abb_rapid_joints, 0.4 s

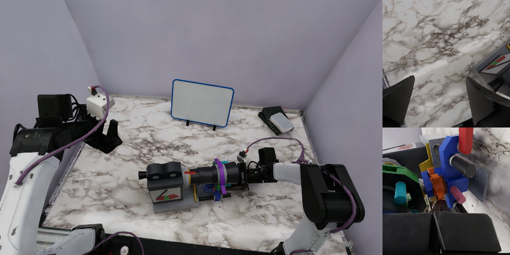R joints 5 105 46 -15 -69 16, 248 -120 72, 0 94 -34, -1 -34 -94, 0. L joints 10 63 73 -51 28 22, 288 290 286, 73 -33 -60, -42 -91 -1, 82. Camera -77 5 810, 63 4 -78, 9 -100 3
T_ROB_R: MoveAbsJ [4.9,104.7,45.5,-15.3,-69.3,16.2], vmax, fine, tool0;
T_ROB_R: g_MoveTo 0.0;
T_ROB_L: MoveAbsJ [9.5,63.4,73.5,-51.2,27.8,22.0], vmax, fine, tool0;
T_ROB_L: g_MoveTo 81.5;

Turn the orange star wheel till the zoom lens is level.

T_ROB_R: MoveAbsJ [4.9,101.0,41.1,-14.4,-69.3,16.6], vmax, fine, tool0;
T_ROB_L: g_MoveTo 81.2;
